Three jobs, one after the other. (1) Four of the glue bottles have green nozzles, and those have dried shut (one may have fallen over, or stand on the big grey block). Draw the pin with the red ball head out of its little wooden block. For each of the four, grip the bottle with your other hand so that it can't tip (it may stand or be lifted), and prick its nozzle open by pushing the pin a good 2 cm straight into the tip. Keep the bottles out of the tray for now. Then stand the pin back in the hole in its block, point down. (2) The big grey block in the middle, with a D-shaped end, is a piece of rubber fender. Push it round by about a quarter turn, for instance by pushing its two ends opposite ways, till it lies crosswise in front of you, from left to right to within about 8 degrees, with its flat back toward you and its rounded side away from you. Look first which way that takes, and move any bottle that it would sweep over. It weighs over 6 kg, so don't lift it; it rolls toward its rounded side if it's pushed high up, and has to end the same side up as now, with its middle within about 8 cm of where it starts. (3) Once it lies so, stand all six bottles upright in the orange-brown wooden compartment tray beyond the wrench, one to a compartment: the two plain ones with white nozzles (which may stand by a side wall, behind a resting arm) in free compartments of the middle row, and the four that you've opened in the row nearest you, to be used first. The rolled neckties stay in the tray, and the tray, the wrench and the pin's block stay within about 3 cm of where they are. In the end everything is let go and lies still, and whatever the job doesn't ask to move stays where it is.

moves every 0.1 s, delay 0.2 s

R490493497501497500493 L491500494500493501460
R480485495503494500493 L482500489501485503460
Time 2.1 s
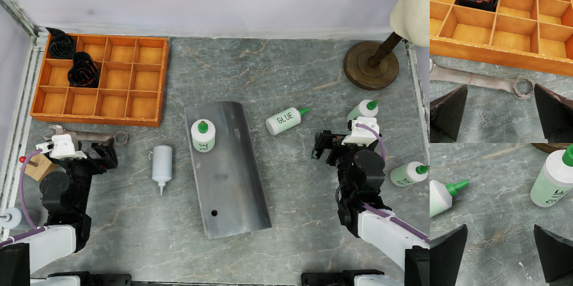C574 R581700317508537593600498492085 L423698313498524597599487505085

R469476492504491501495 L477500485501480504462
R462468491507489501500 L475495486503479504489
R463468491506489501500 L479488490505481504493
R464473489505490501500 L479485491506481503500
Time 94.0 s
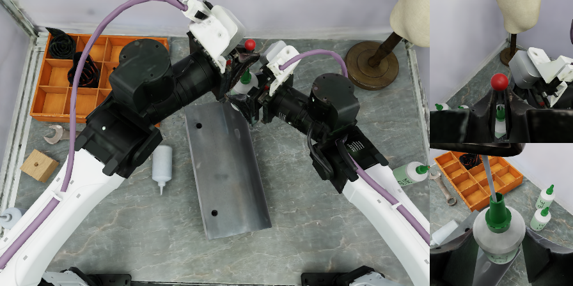C574 R513644323425520563565501576050 L518612322582505557557502418009

R500496501 L501514501496500503492
R500496501 L501513501496500503492
R501496502 L501509501498500502492
R501496502 L502505501
R501496502 L502500501
R501496501 L501496501
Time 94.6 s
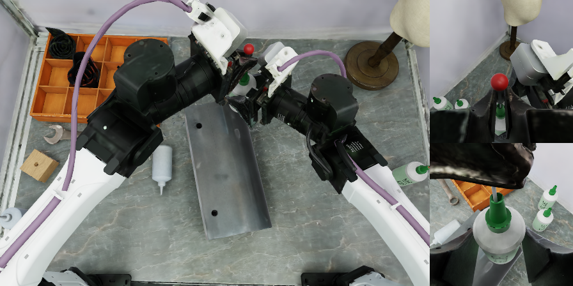C574 R512644323424520562564501577050 L518616323581510557558501418009

R501497501 L501493500
R501497501 L501493500
R501497501 L501493500
R500497501 L501493500
R500498500 L501494500
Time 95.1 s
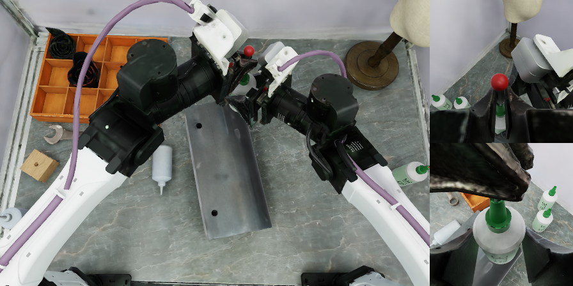C574 R512643323425520563564501577050 L518617323581511557558500418009

L501495500
L501495500
L501496500
L501497500
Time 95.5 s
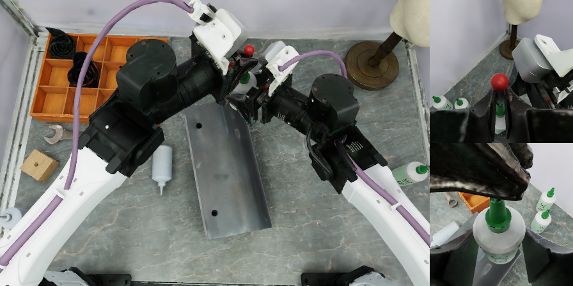C574 R513643323425519563565501576050 L518616323581510558558501418009

L501497499
L501493499
L500489499502500498492
R501502499 L500483499503500497492
R501503499 L500478499504500496492
R500504498 L500477499504500496492
R500507497498499499490 L500474498505500496492
R500510496497499499490 L499473498505500496492
R501514496496499498490 L499472497505500496492
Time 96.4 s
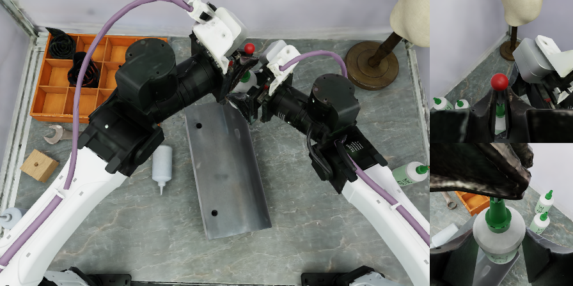C574 R512641324425517564565499576050 L518615323581509558558501418009

R501515495495499498490 L499471497505500495492
R501519494494499497490 L498469497506500495492
R501522493493499497490 L498466496507500494492
R502524493493499497490 L498465496507500494492
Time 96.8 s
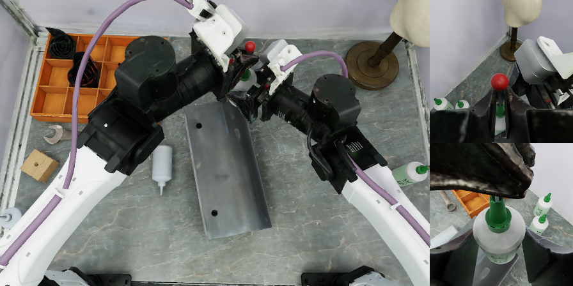C574 R512641324425515564565499576050 L518614323581509558558501418009

R502524493492499497490 L498465496507500494492
R502521494493499497490 L498467497507500494492
R501518494494499497490 L498469497506500495492
R501517494494499497490 L498471497506500495492
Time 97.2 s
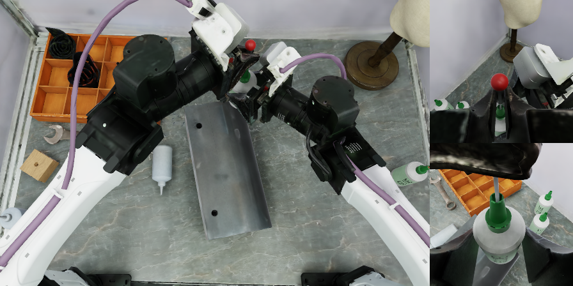C574 R513642324425516564565499576050 L518613323581508557558501418009

R501517494494499497490 L498471497506500495492
R501518494493499497490 L498474497506500495492
R501518494493499497490 L498479497505500496492
R501516495494499497490 L498484498504500497492
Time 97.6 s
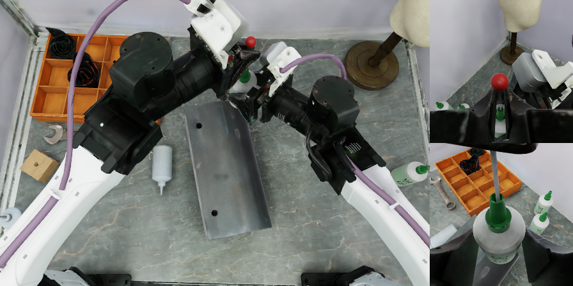C574 R513643324425516564565499576050 L518609323582506557557502418009

R501513496495499498490 L498487498503500497492
R501508497497499498490 L498489498503500498492
R500504498 L498492498
L498495498
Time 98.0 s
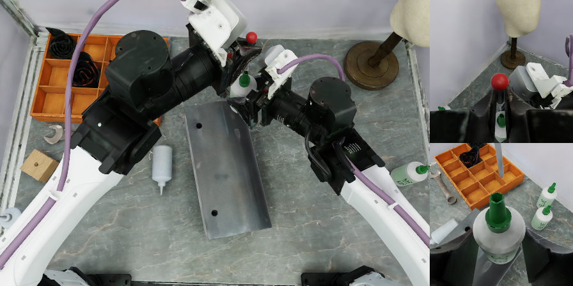C574 R513646323426521563565502576050 L518607323582503557557503418009

L498496498
R499497500 L498496498
R499497500 L498497498
R500497501 L499498498
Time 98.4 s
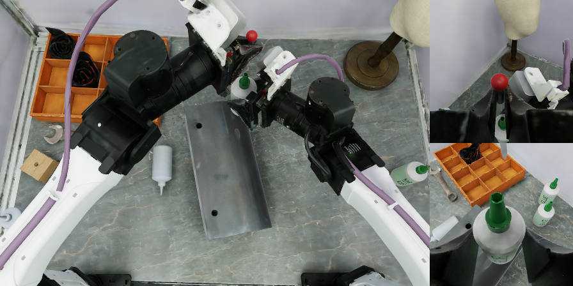C574 R513647322426523563565502576050 L518606323582502557557503418009

R500497501
R500497501
R500497501 L500503501
R500497502 L500503501
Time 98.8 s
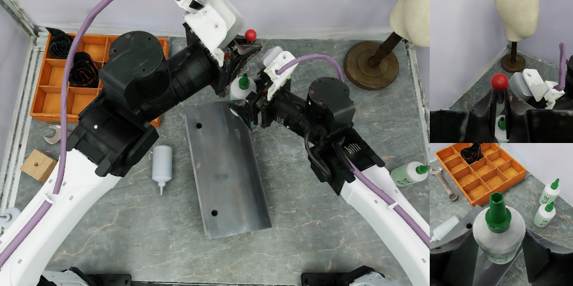C574 R513647322425523562564503576050 L518605322582501557557504418009

R500498502 L500503501
R500497501 L500503501
R500497501 L500503501
R500498501 L500503501
R500498501 L500503501
R511499493 L500503501
R522501485 L500503501
R527507497502502502490 L500503501
R526514512502502502490 L500503501
R519520527502502502490 L500503501
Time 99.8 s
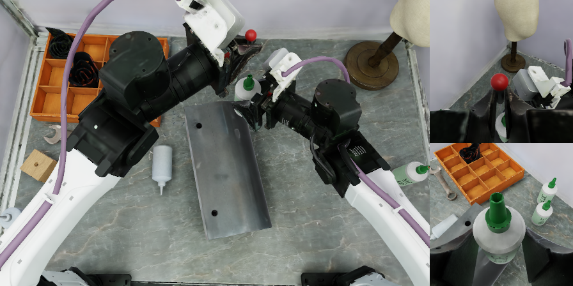C574 R518646320426521564566501575050 L518605322582501557557504418009

R516531534501501502490 L500503501
R515538535 L500503501
R516539535501499501490 L500503501
R511530524 L500502501
